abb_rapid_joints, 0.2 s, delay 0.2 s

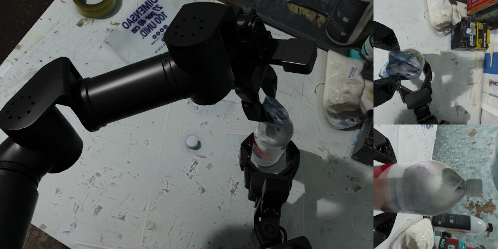R joints -24 -18 56 -76 -32 -6 -26, 590 1 87, 93 30 -21, 31 -95 1, 77. L joints -78 22 -65 -77 3 55 -79, 571 33 266, 3 -42 -91, -100 -7 0, 43. Camera 169 13 1113, 33 16 -93, 44 -90 0
T_ROB_R: MoveAbsJ [-24.1,-17.8,55.5,-76.0,-31.9,-5.8,-25.5], vmax, fine, tool0;
T_ROB_R: g_MoveTo 77.0;
T_ROB_L: MoveAbsJ [-78.2,22.2,-65.3,-77.2,3.1,55.2,-79.4], vmax, fine, tool0;
T_ROB_L: g_MoveTo 42.9;

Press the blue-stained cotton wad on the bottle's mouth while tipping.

T_ROB_R: MoveAbsJ [-24.1,-17.9,55.6,-76.0,-31.9,-5.8,-25.6], vmax, fine, tool0;
T_ROB_R: g_MoveTo 36.3;
T_ROB_L: MoveAbsJ [-75.9,28.0,-63.7,-84.3,3.7,58.9,-78.5], vmax, fine, tool0;
T_ROB_L: g_MoveTo 0.0;
